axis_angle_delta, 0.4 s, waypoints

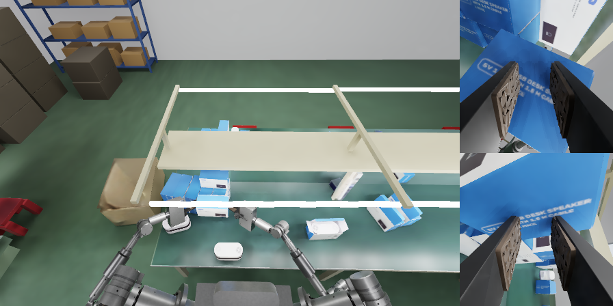R 471 50 292, 60 77 -24, 39 -2 92, 25. L 477 263 294, 55 -77 -32, 48 -3 88, 25. Camera -63 32 1364, 66 2 -75, 2 -100 -1

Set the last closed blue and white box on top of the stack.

right position: 8.3 1.3 0.0; rotation: 0.86 -0.47 0.19 0.4; gripper: 2.4
left position: 8.3 0.7 -0.1; rotation: 0.08 -0.51 -0.85 0.6; gripper: 2.4
